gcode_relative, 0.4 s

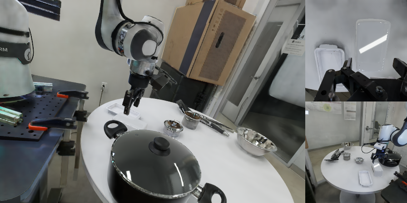R 389 60 105, 1 4 -100, -51 -86 -4, 82. Camera 270 -510 397, 30 88 -36, 94 -21 28

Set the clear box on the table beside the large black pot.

G91 G1 X-0.2 Y0.1 Z-1.6 A-0.1 B0.2 C0.2 S82.0
